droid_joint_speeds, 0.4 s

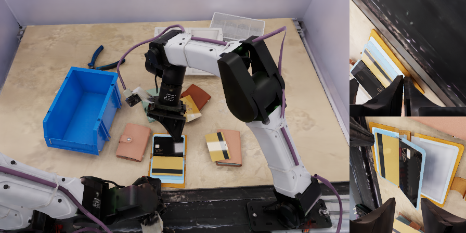R joints 40 134 109 -85 -33 -51, 220 -28 60, -58 22 -78, 80 -2 -60, 34. L joints -88 84 21 11 -19 69, 92 24 16, 32 -57 -76, -37 66 -66, 0. Camera -119 -15 702, 53 -2 -85, -4 -100 0

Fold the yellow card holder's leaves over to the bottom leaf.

[-0.04, 0.11, 0.15, -0.07, 0.02, -0.04, 0.60, 0.00, 0.00, 0.00, 0.00, 0.00, 0.00, 1.00]
